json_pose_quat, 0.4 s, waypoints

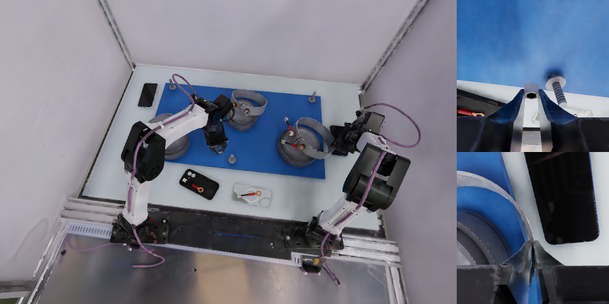R 362 -428 57, 58 4 -81, -35 -89 -30, 5. L 320 34 68, 11 -10 -99, 23 -97 12, 15. Camera -149 -25 937, 47 3 -88, 3 -100 -1
{"right": {"position": [0.362, -0.428, 0.057], "rotation": [0.091, -0.926, 0.218, -0.294], "gripper": 0.005}, "left": {"position": [0.320, 0.034, 0.068], "rotation": [0.056, 0.990, 0.118, 0.051], "gripper": 0.015}}

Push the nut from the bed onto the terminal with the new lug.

{"right": {"position": [0.362, -0.428, 0.056], "gripper": 0.000}, "left": {"position": [0.336, -0.018, 0.118], "rotation": [0.198, 0.938, 0.253, 0.126], "gripper": 0.000}}
